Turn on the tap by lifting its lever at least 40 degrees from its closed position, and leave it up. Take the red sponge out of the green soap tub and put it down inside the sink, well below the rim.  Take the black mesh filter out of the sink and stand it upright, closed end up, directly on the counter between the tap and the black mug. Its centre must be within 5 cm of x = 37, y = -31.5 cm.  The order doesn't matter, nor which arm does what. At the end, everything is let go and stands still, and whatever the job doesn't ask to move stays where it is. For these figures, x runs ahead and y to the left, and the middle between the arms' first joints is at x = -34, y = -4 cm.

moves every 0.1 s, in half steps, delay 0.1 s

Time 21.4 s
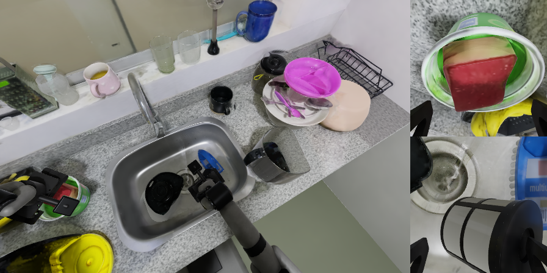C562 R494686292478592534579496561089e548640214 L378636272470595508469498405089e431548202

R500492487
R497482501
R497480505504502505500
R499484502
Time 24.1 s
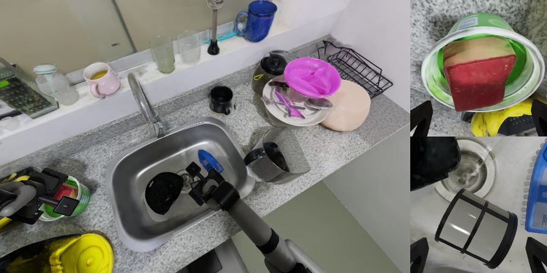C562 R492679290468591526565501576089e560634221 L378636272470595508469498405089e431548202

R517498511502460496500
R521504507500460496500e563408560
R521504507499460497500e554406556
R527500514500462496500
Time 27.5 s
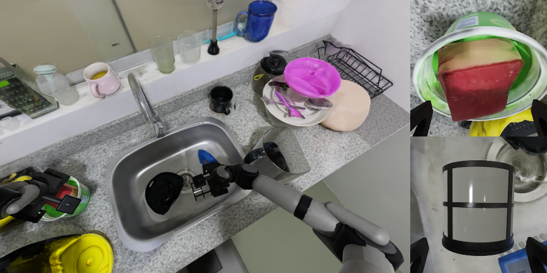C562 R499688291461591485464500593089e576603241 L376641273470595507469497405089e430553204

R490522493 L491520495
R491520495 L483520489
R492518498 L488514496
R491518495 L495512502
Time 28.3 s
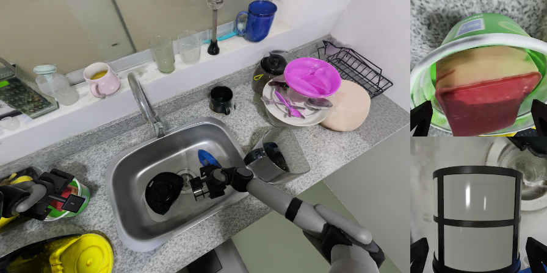C562 R496695290461591485464500593089e573608241 L375646275471595507469498405089e428558205

R496510498 L489510492
R495510497 L491512495
R495512497 L494510499
R496510498 L494510499
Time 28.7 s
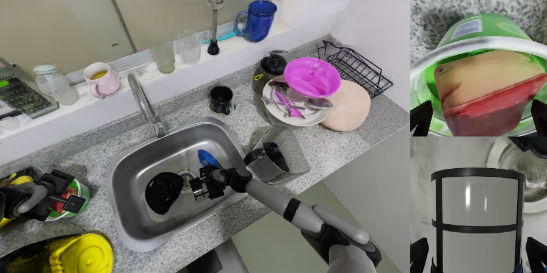C562 R495696290461591485464500593089e572609240 L373648273470595506470497405089e427559205

R496510498 L503510504
R495512497 L501510503
R496512495 L499508502
R496512495 L499508502
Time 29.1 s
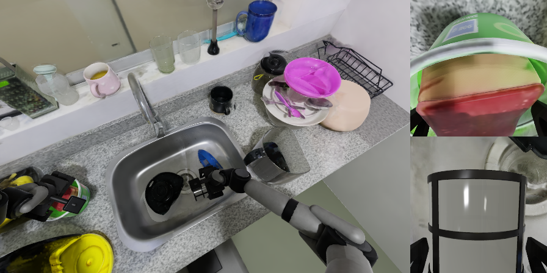C562 R495697289461591485464500593089e571610240 L372650273470595505470496405089e428561206

R495512497 L498508504
R495512497 L500508504
R496510498 L500506504
R499506497 L503502504
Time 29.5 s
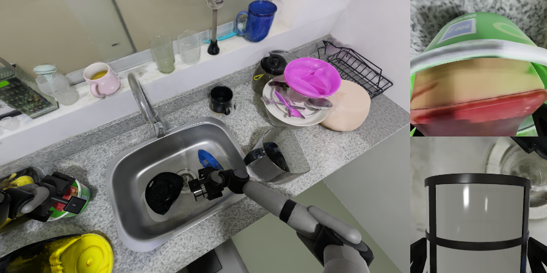C562 R494699289461591485464500593089e570611240 L372652273470595505470496405089e428563206

hold
hold
hold
hold
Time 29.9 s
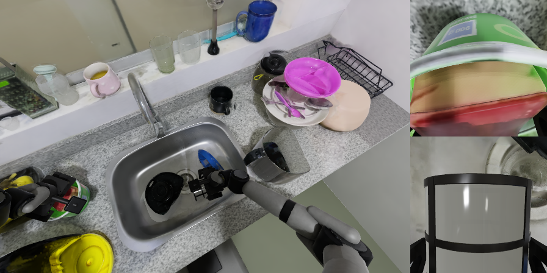C562 R494699289461591485464500593089e570611240 L372652273470595505470496405089e428564207

hold
hold
hold
hold
R500500500498500499460 L500500500499500502460
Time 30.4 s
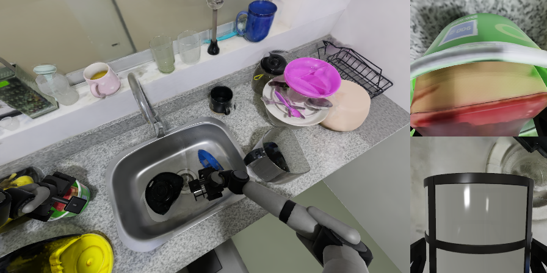C562 R494700289460591485464500593089e570611240 L372652273470595506470496405089e428564207

R500500500498500499460 L500500500499500502460
R497500501500500500460 L498498499499500502460
R498500499500500500460 L497498501500500500460
R500500500500500500460 L497498501500500500460
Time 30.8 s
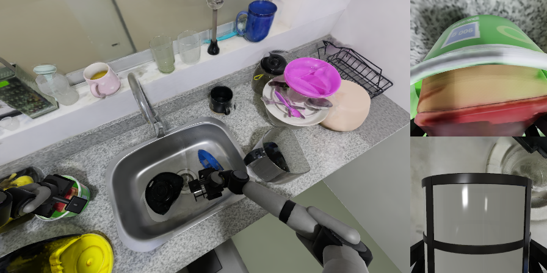C562 R494700289460591485464500593084e570611240 L372652273470595506470496405069e428563207

L500500500500500500460
hold
hold
R499488502 L498490499
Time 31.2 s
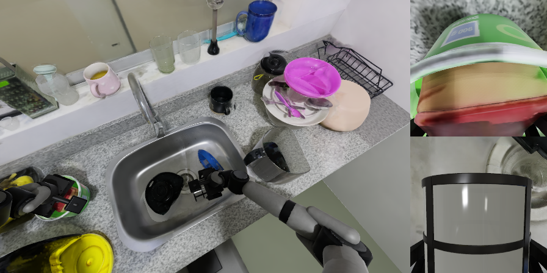C562 R494700289460591485464500593084e570611240 L372652274470595506469496405069e428563207

R499476502 L498480499
R498468504 L501470503
R500464509 L499466502
R503464508 L500470500
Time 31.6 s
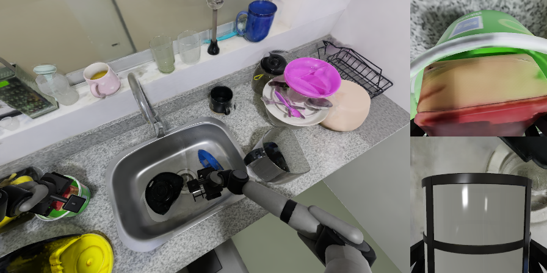C562 R493696289460591485464499593084e571609240 L373648275470595507468497405069e428560206

R499464506 L498472499
R499464506 L499474497
R501464507 L501474498
R502464505 L501472498
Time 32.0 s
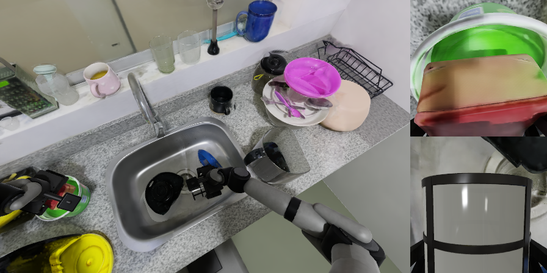C562 R493690289460591485464499593084e573607241 L373643275470595507469497405068e428557205

R501470507 L501478498
R500470509 L506478501
R499468511 L511480501
R500464513 L513476505
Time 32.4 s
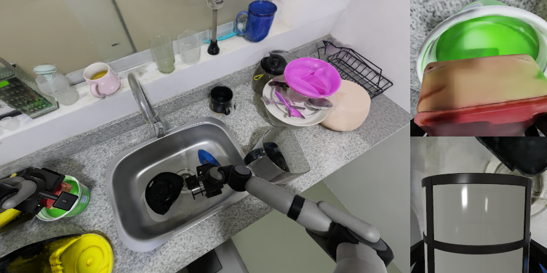C562 R493686289460591485464500593084e574604242 L374639275470595507468497405068e428554204

R499462515 L511474506
R499462515 L509474505
R498466512 L509478505
R499468515 L511480506
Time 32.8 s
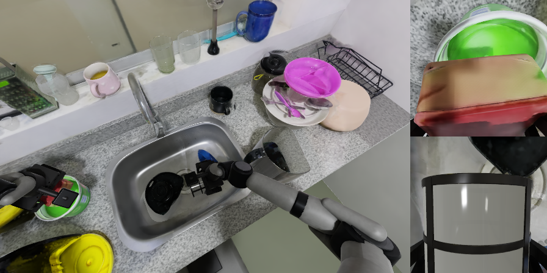C562 R492680291460591485464500593084e575601243 L377634277470595507468497405068e429551204

R499468515 L514482507
R498466517 L519482510
R497464519 L521480511
R499466520 L521480511
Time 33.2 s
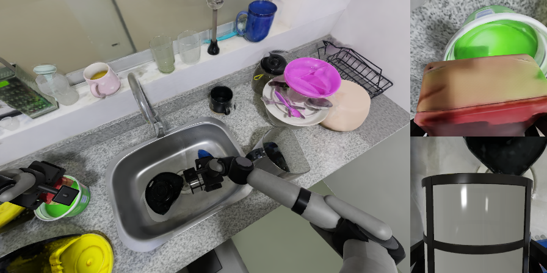C562 R492675293461591485464500593084e575599244 L379631278470595506469496405068e430549203

R499466520 L521482511
R497466519 L523482512
R497466519 L525482513
R499466520 L525482513
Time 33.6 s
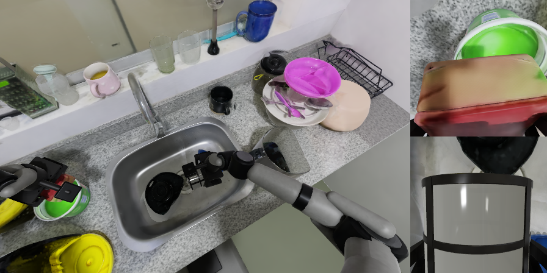C562 R492669296461591485464500593084e575597246 L382628279470595506469496405068e431546203

R499472515 L519486510
R499484511 L512492507
R502492505 L507496504
R501496503 L505498503
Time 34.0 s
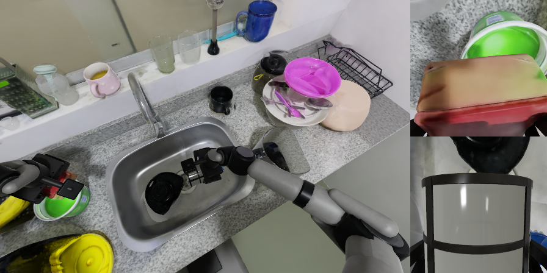C562 R491666298460591485464499593084e574595246 L384626280469595506469496405068e432545203

R501494503 L505498503
R501494503 L505498503
R501494503 L505498503
R501496503 L504498502
hold
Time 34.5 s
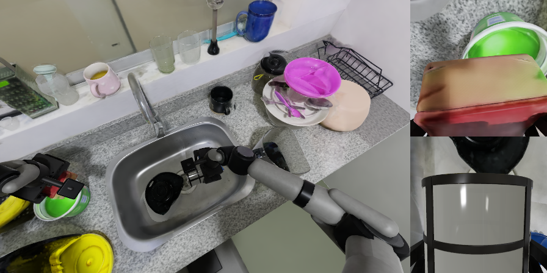C562 R491665299460591485464499593084e574595247 L385626281470595506469496405068e432545203

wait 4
R500492509506494497490 L512504502
R501486519514490491490 L522508505501498498490
R500486521515490492490 L520508504
R498486517514490494490 L515506501501498498490
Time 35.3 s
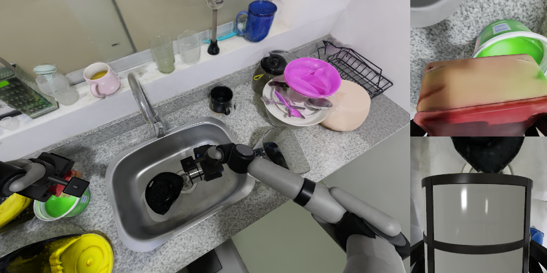C562 R492663301464592489461496592084e574594247 L388626282471595507470498405068e432544203

R498488517515486492490 L515504501
R496482520519484490490 L517506502501498498490
R498486517514490494490 L507504499
R497486514513488493490 L510506498
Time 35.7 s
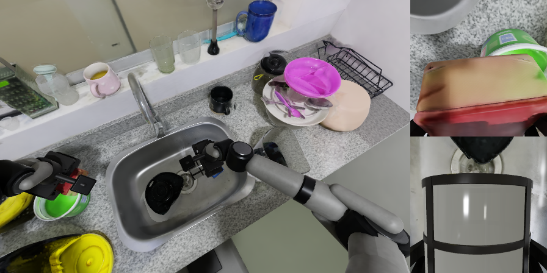C562 R493660305470595496454489588084e573591248 L392627283472596508471499404068e433543203

R498486517515486492490 L513508500500498500490
R497482523519486490490 L517508502
R497486519514490494490 L511506501
R497488514513488493490 L511506501501500498490
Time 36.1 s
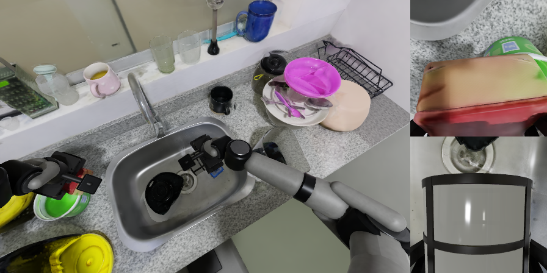C562 R493657309475597504447483583084e573589249 L395628283473596508472500404068e433543203

R497488519515486492490 L513508500
R495482522519484490490 L517508502501498498490
R496486516514490494490 L509506500
R495488513513490493490 L511506501
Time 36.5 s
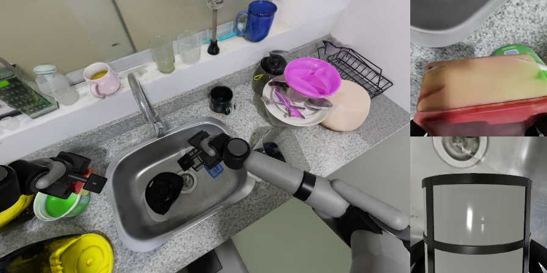C562 R493654313480597512439478576084e572587250 L398630284474596508473500404068e434543203

R497488519516486490490 L515506501501498498490
R496482525519484490490 L519508503
R495488518514490496490 L512506502
R496492516513490493490 L514506503503500499490
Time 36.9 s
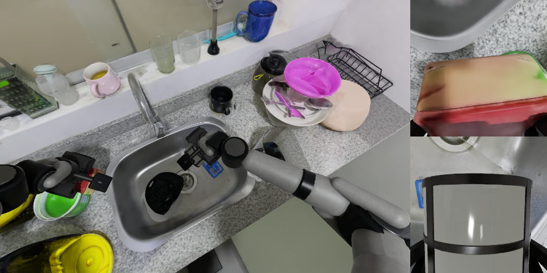C562 R493651317484597521432474569084e571586251 L401631284475597507475501403068e434542203

R496492520516486490490 L517508502
R495486527521484491490 L519508503501498498490
R493490517514490496490 L508506502
R493492517512490495490 L510506503e492502498
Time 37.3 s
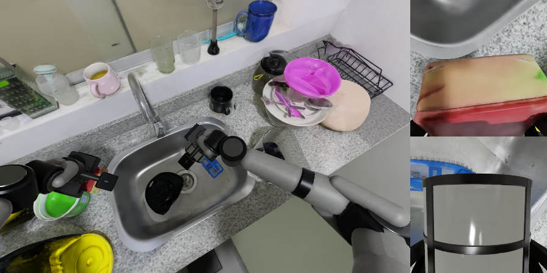C562 R493649321488595529426472561084e571585251 L405632285476597508476502403067e435542203

R493492521516486490490 L515508501501500498490
R491488527521484491490 L518512500501500498490
R488488527521484491490 L512514499501498498490
R490492528521484491490 L515514501501498498490
